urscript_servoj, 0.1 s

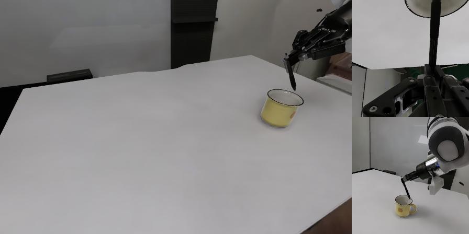R joints -65 32 34 -118 38 120 -134, 522 -125 193, 19 77 -61, -97 25 1, 9. Camera 260 346 341, 70 -37 -61, -45 -89 2
servoj([-1.1334, 0.5590, 0.5994, -2.0590, 0.6564, 2.0889, -2.3301])
rq_move(228)

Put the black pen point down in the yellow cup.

servoj([-1.1513, 0.5197, 0.6232, -2.0990, 0.6697, 2.0755, -2.3542])
rq_move(255)
